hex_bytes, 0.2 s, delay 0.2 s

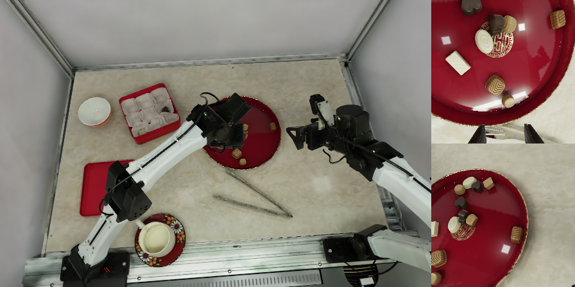R 262 744 378, -44 63 63, 89 20 42, 90. L 54 801 354, 31 93 19, 95 -30 -8, 31. Camera 927, 0 92 40, 100 0 0

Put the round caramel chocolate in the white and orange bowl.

80080080080080080000078C8378487FD7FB828ABC
